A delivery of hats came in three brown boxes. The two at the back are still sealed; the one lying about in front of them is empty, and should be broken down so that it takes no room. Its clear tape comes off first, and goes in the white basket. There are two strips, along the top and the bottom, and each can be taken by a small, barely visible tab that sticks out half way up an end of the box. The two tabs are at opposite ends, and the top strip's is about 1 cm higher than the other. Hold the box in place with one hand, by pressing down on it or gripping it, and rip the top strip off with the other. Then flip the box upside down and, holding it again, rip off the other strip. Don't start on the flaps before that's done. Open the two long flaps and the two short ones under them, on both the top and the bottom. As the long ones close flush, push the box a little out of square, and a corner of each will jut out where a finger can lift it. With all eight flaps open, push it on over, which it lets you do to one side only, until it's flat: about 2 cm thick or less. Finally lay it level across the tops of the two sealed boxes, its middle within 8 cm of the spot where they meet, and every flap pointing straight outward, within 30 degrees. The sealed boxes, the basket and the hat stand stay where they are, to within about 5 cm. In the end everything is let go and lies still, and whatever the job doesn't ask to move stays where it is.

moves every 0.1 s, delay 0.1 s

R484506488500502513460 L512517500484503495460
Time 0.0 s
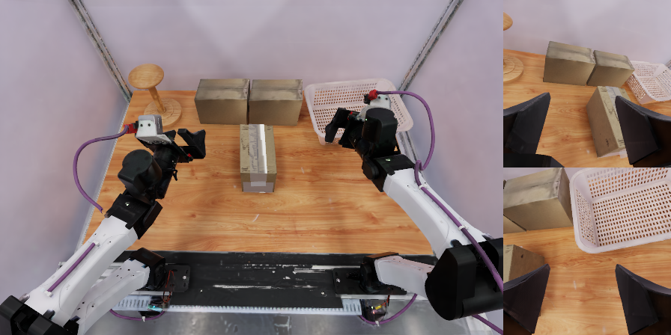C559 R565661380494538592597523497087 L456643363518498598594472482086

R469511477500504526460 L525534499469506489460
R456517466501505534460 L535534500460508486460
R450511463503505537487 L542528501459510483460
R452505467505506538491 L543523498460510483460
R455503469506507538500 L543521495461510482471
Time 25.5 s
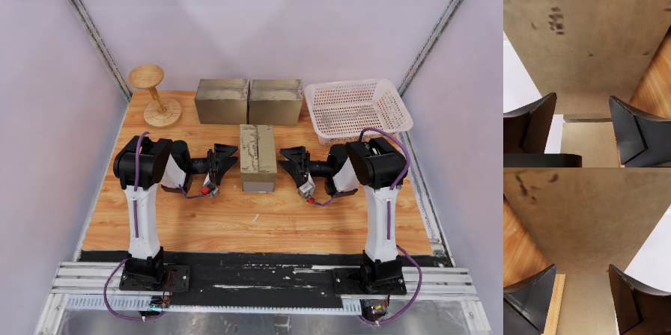C559 R520700376400503506497400501070 L487697379600503505497600504070

R483495488501490502500 L514506492497508499500
R484495486501491501500 L514503490498507499500
R484495486501491501500 L514503490498507499500
R485496485501492501500 L514504489499507500500
R484497484501491501500 L516504487499508500500
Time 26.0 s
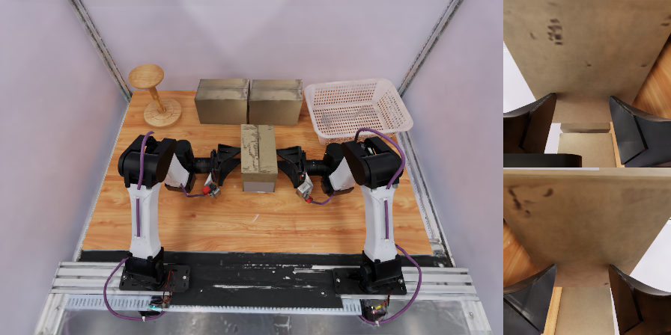C559 R518700376400502501498400500070 L489698377600502500498600503070

R484494485500491500500 L516502487498507500500
R484490485499492500500 L516500487497507500500
R484483485495492500500 L515492487493507500500
R484474484492491500500 L515484487491506501500
R484463481478492500500 L514472484478506501500
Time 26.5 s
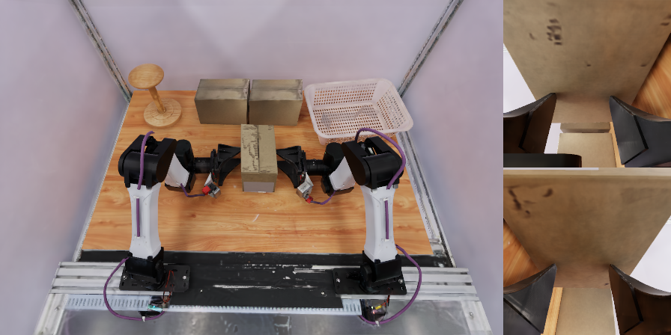C559 R518699376400503501498400503070 L489697378600502501498600501070

R483453478466492500500 L514463480468506502500
R483453474455493500500 L513462476456506502500
R483460471448493499500 L512468474448506502500
R483473469443493499500 L511480472441505503500
R483484467440494498500 L510490471437505503500
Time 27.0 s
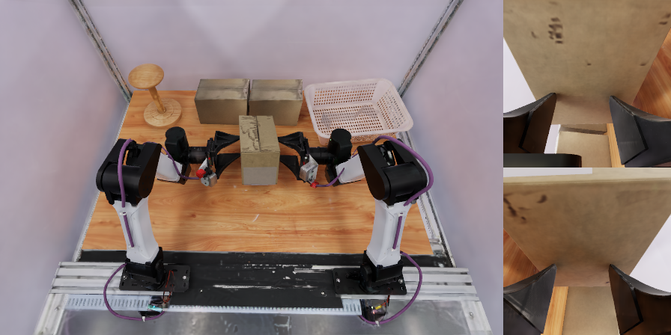C559 R517682374400501501499410544070 L488681376600502501499593463070

R482491468439494499500 L509496471436505503500
R482492468440495499500 L508498472437505503500
R482493469441495500500 L507500474438504502500
R482491470442495500500 L507500475439504502500
R482488472444495501500 L506498477440503502500
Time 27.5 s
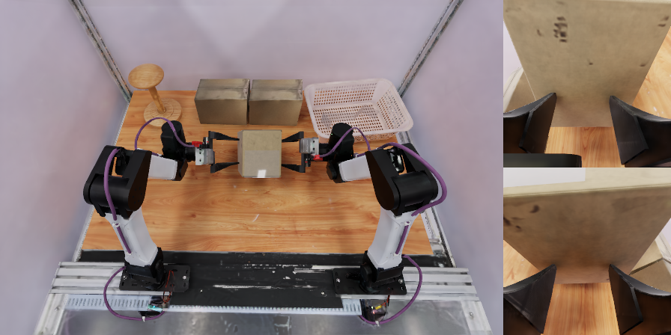C559 R516683369400502501500461592070 L487681371600503500499546411070

R482486475446496501500 L506496478441503501500
R482482478447497501500 L505492481442502501500
R482480481448498501500 L505489483442502501500
R482480484448499501500 L506488486443501501500
R483481487448500501500 L506488488443501501500
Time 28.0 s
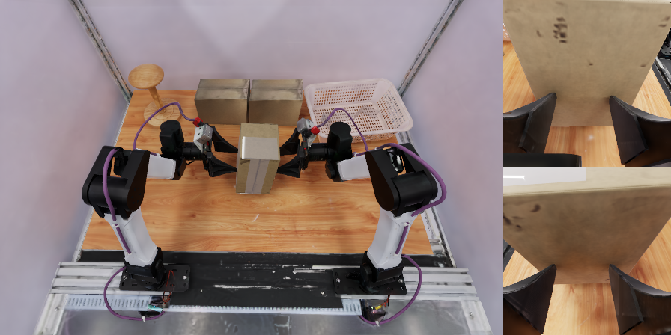C559 R515682363400502499499528596070 L486682365600503500500479402070

R484484490448500501500 L507490492444500501500
R484488494448501501500 L508493495444500501500
R484497497448501501500 L509501499443500500500
R485504499448502501500 L510508501443500500500
R485512499449502501500 L512515501444499500500
